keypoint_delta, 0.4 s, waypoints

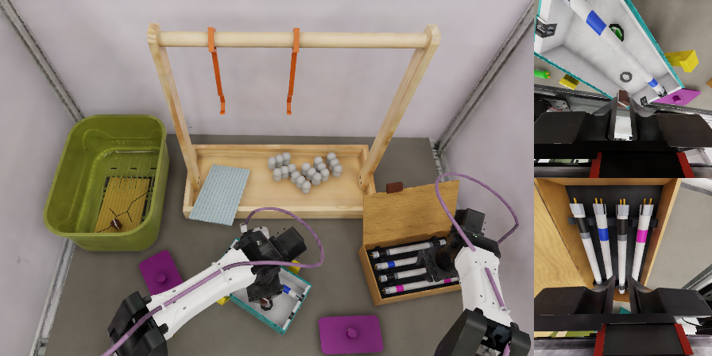R 416 966 293, 15 98 14, 18 11 -98, 25. L -1 922 215, -3 99 10, 97 1 22, 24. Camera 1050, 1 86 50, 100 -1 0

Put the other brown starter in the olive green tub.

R500500500501501495499500504 L450423508494492524539495540
